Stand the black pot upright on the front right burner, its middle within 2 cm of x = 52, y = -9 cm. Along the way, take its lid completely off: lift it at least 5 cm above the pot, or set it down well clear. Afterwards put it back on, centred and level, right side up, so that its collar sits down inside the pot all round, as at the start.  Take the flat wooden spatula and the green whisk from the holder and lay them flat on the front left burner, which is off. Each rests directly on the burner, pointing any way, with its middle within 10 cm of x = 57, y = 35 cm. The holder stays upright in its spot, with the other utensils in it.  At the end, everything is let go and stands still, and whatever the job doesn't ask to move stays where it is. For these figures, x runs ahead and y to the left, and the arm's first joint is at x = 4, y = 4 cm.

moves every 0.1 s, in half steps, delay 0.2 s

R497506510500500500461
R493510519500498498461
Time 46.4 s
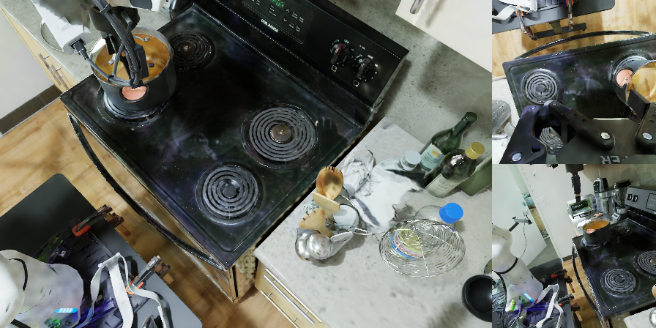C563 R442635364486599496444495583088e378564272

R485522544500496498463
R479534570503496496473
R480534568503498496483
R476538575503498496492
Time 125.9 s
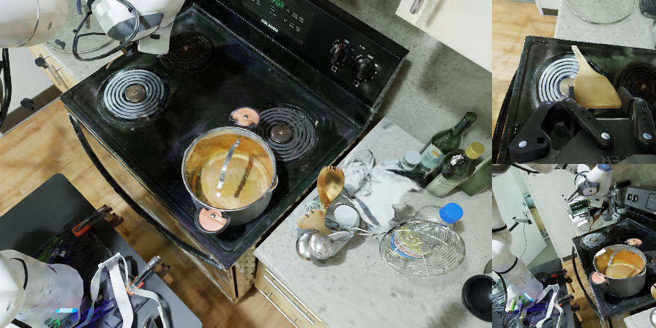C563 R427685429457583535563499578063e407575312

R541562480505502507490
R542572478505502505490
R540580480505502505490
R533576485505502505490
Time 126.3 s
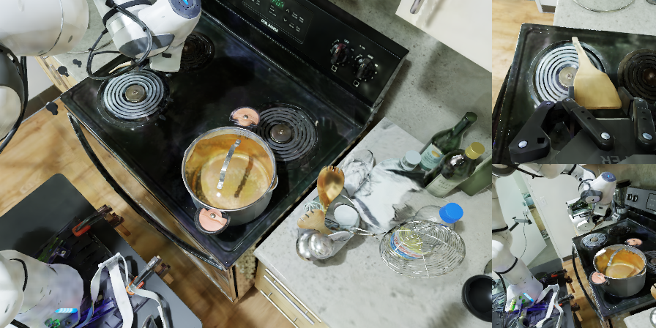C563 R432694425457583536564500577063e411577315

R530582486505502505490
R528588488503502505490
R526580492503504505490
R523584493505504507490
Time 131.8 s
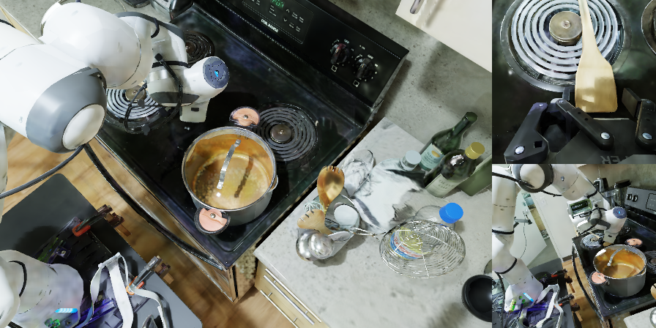C563 R442731418455581537564500577075e426594325

R528452478
R540424462498500498500
R549394443492496489462
R550374427483494481462
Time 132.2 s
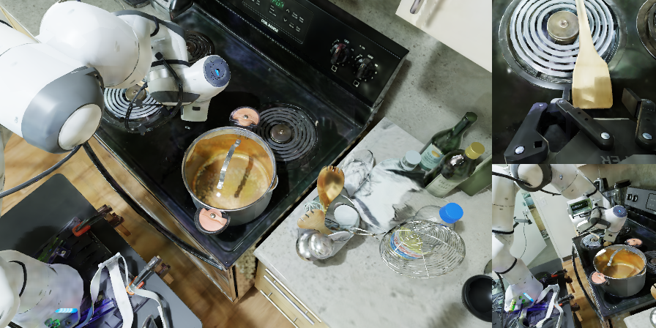C563 R445728418457581538565499576075e425592323

R545366418474492472465
R535366414469492465475
R530370411466494460484
R528376411464494458493
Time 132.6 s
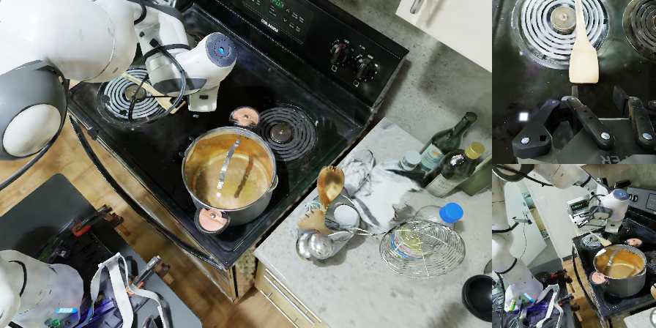C563 R455711410465588533562495578049e418582315

R537388402464496458500
R548396398464496458500
R556420399469496463500
R559440404473498468500
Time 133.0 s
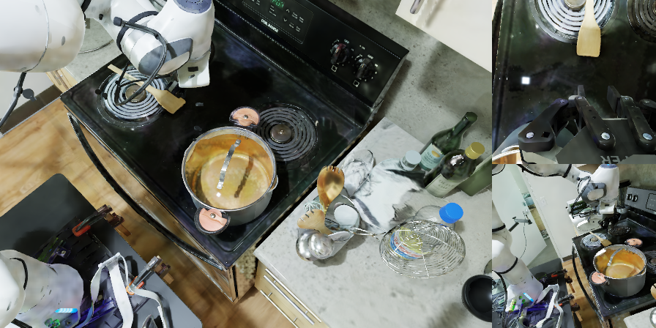C563 R460692399485597518557494582037e406572305

R559456408474498470500
R543474432479500479500
R544482434479500479500
R553484431479500479500
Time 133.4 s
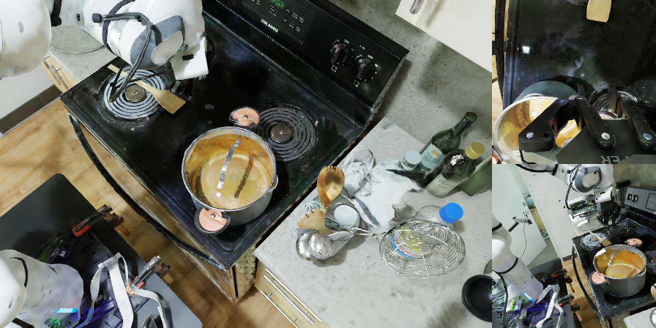C563 R469682387501600507554494584037e400568297

R564484423478500474500
R552488435483500481500
R555492433485502481500
R561496428485500481500
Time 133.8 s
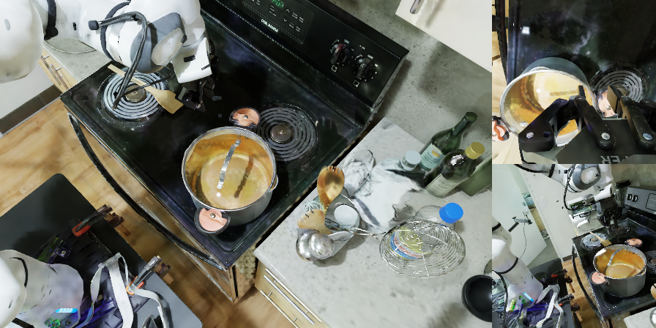C563 R476680378511599499551495586037e398567294

R573498420483500477500
R560498438487500482500
R562502439487500480500
R566502439487500480500
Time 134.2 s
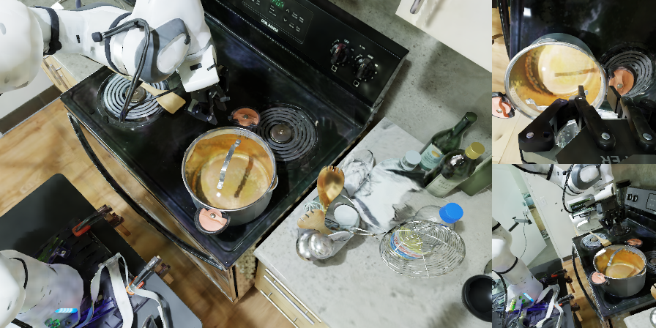C563 R483679368519598493550497587037e398566292

R575506431487500478500
R563504445491500480500
R566504441491500480500
R568504440489500480500
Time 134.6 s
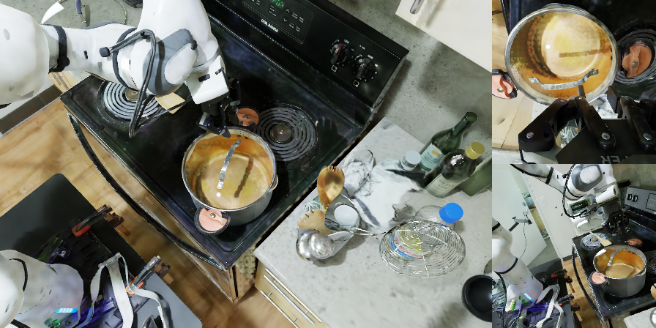C563 R491680360526596488549498587037e398566290

R575504431487498478500
R561504445491498480500
R563506445491498480500
R568506441489498480500
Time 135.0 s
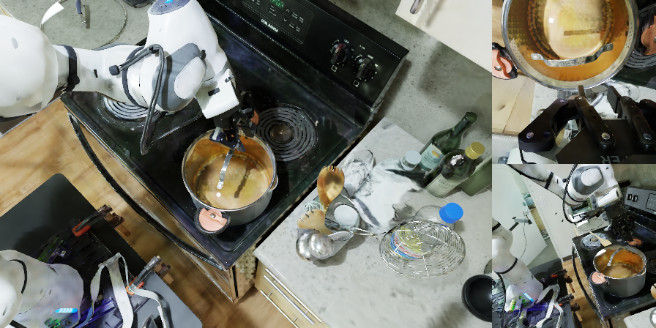C563 R499680351534593484547498588037e399566289

R577506433487498478500
R565508447491500482500
R567510447491500482500
R568512450491498482500
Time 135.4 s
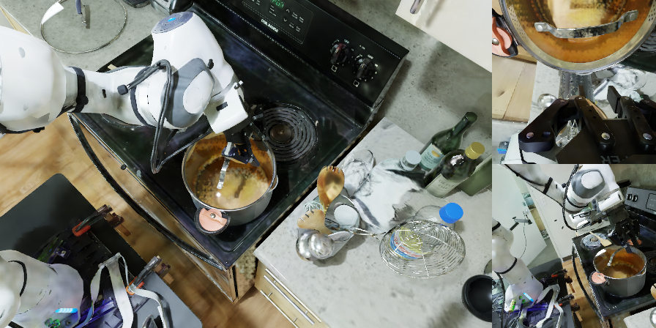C563 R507680342541589480546499589037e400566288

R570512450489498482500
R566514453490498484500
R556512466492498487500
R549510473494498487500
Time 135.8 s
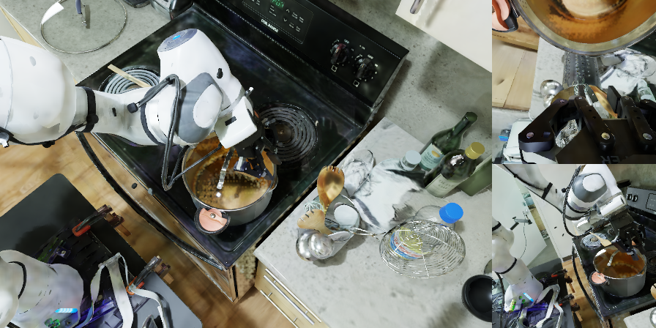C563 R514681334547585477545499589037e402566288

R546508479494500489500
R543508480496500489500
R541508484495500491500
R541508484495498491500
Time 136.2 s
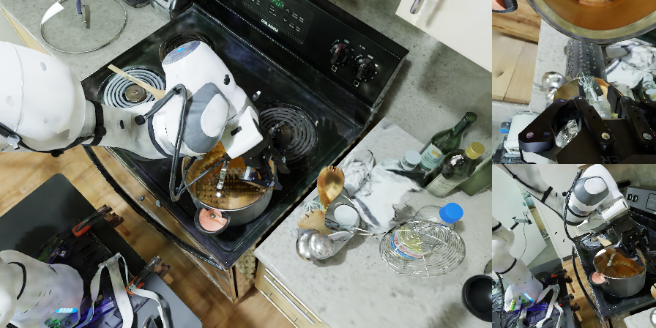C563 R518682329551582475545500590037e403567288

R541506484495498491500
R543506484496498489500
R540506488495500491500
R536506491497500491500
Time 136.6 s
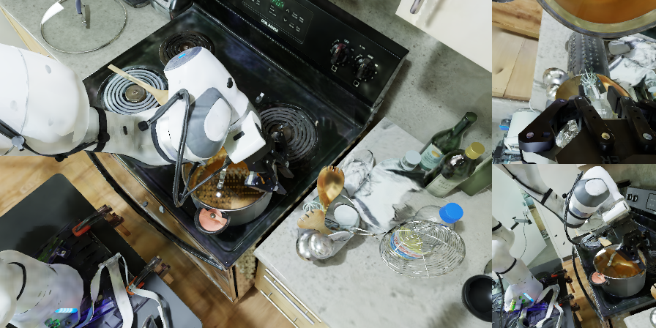C563 R520682327552581474544500590037e404567288

R533506497497500493500
R533504499497500493500
R531504499497500493500
R531504499497500493500
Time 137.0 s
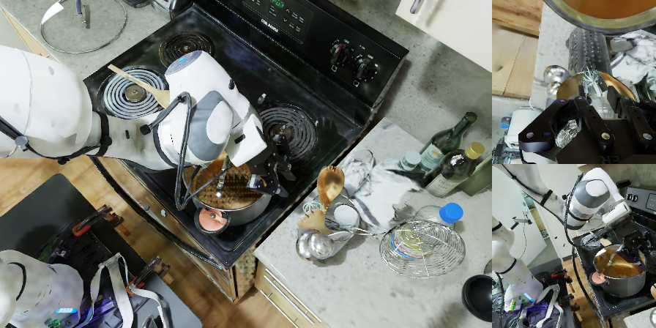C563 R521682326553580474544500590037e405567288

R528504500
R520504501
R512502504
R506500503
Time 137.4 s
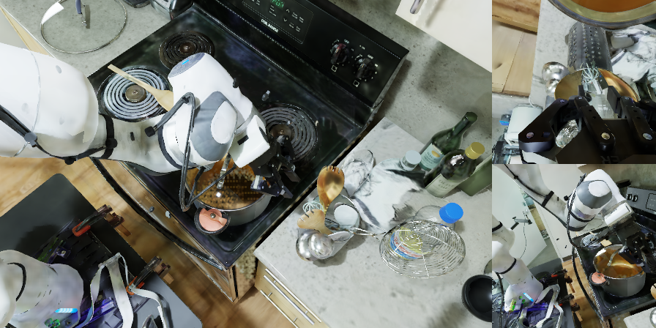C563 R523683325555579473544500590037e406568289

hold
R496496501
R496496501
R494498499
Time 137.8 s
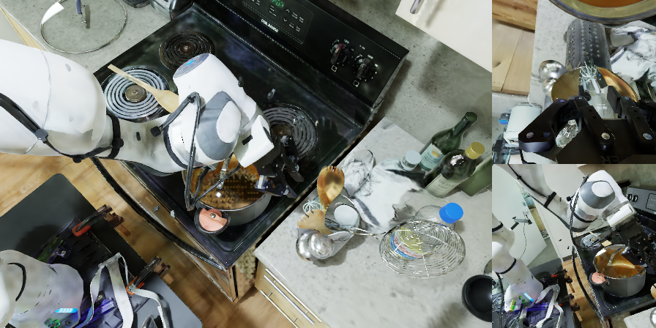C563 R525683326556578472544500590037e408568290

R496496497
R496496497
R496496497
R496496497
R496496497
R496498497
R494498497
R494500497
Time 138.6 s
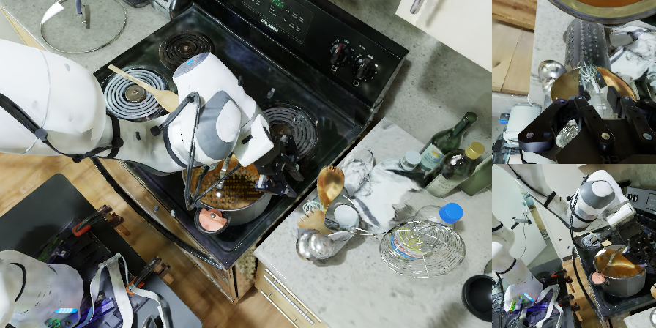C563 R525683326556578473544500590037e407568290

R494500497
R494502497
R494502497
R496502499
hold
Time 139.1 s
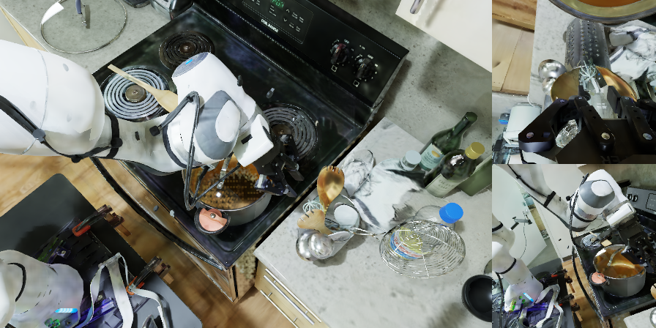C563 R525683326556578473544500590037e407568290

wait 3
R507508497
R513516496
R526534492
R538550490
R546560491
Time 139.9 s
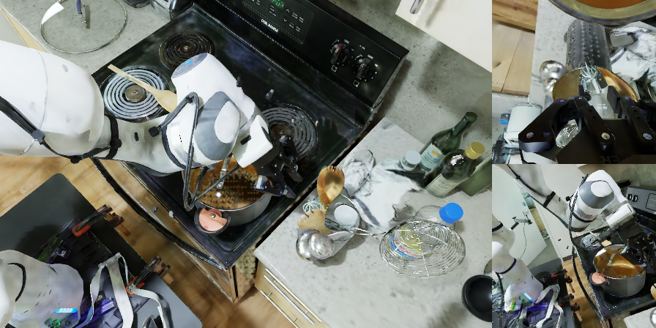C563 R525683325555579472544500590037e408568290

R552560494
R555556498
R555552500
R555550500
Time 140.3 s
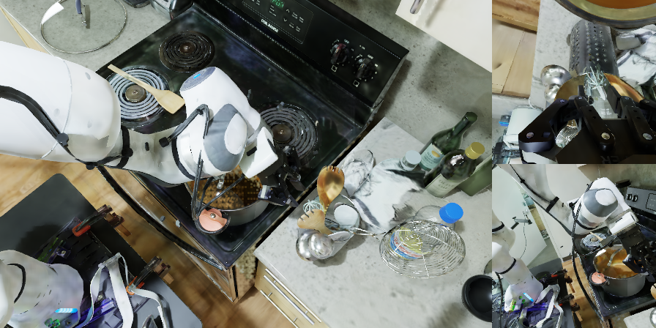C563 R527690322555579472544502590037e412570292

R553548500
R551546498
R551544500
R544536501
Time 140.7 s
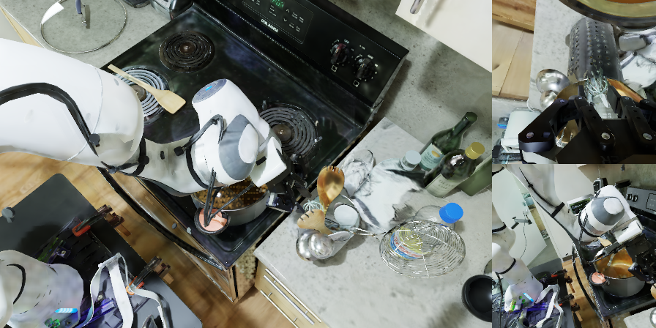C563 R531695321554579471544502590037e417573295

R540530504
R534522505
R527518506
R525514506
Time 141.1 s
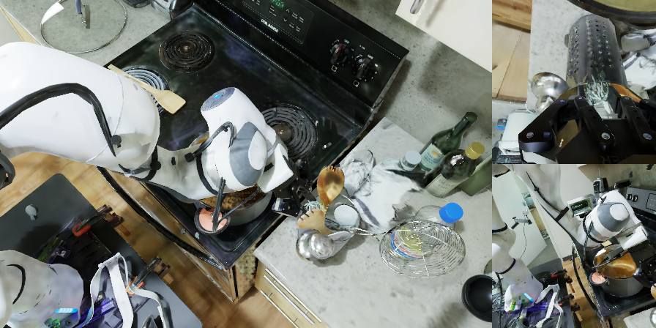C563 R534699320554579471544502590037e420575297

R523512506
R523510506502498498463
R523510508502498498463
R519510505502498498466
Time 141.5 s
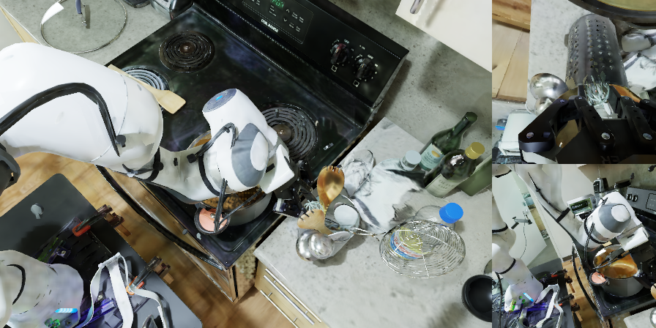C563 R535700320554579472544502590036e421575297

R514508502500500498476
R506510499500500500485
R502508498500500500486
R500508500500500500485
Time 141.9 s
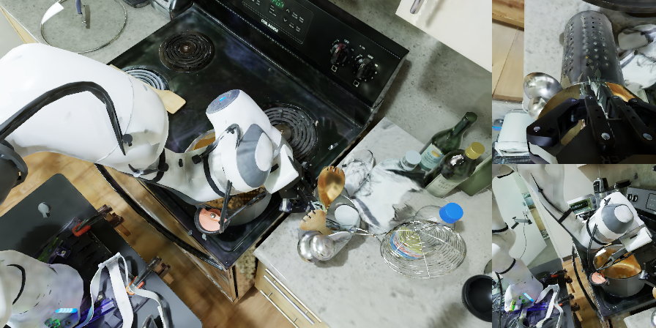C563 R537700321556579473544500590015e423576298

R498508500500500500485
R498508500
R498510500
R498510500
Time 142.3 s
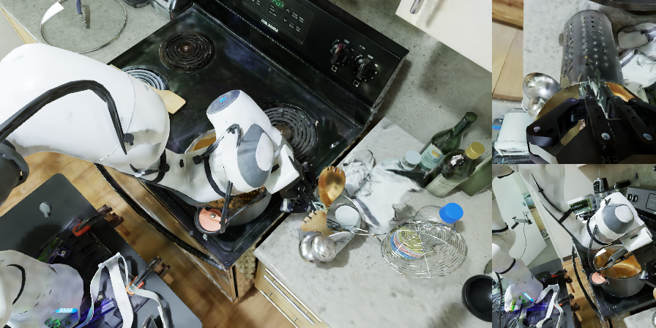C563 R538700320556578473543500590015e423576298

R498508500
R494502501
R491496503
R483478507
R474462510
R463440515
R451418519
R438396521
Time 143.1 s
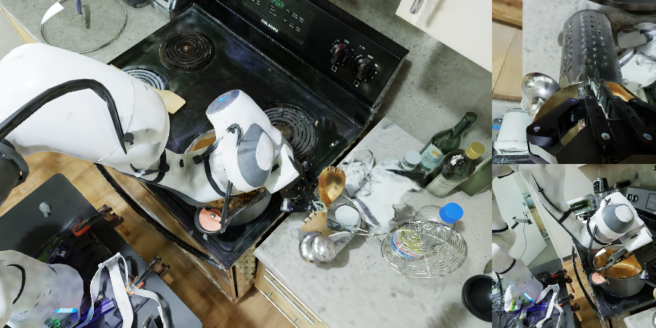C563 R538699321556578473543500590015e422576298

R428382523
R420378520
R416380518
R415384513497500506490
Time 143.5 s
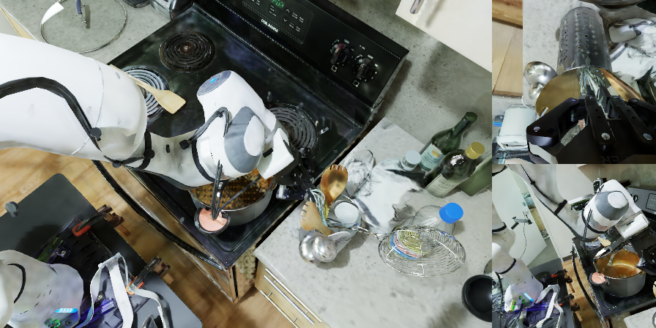C563 R535689325557578474544498590015e416572295

R413388513497500508490
R414392509497500508490
R414394507497500508490
R419390504497500508490
